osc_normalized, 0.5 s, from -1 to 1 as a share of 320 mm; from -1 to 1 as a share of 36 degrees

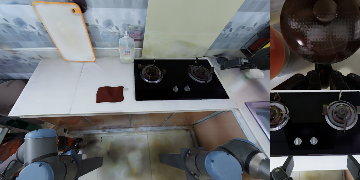R 377 -448 364, 48 -1 -88, -3 -100 0, 87. L 122 621 -670, 33 -10 -94, -28 -96 0, 13. Camera 72 14 697, 52 -6 -85, -5 -100 4

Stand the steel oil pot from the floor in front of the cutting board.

[0.000, 0.000, 0.000, 0.000, 0.000, 0.000, -0.99, -0.147, 0.009, 0.275, 0.000, 0.000, 0.000, 1.00]
